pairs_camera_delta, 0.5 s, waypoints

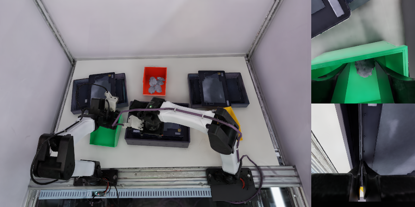R 15 143 910, -7 50 86, 9 -86 51, 2. L -232 102 1035, 21 0 98, 94 27 -20, 52. Camera 953, -3 -52 -85

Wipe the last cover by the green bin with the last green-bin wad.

R: position x=+0 y=+3 z=+4 rotation rx=-0.4 ry=-0.9 rz=+0.3 grip=-2 | L: position x=+0 y=+0 z=+1 rotation rx=+0.3 ry=+0.4 rz=-0.2 grip=+1
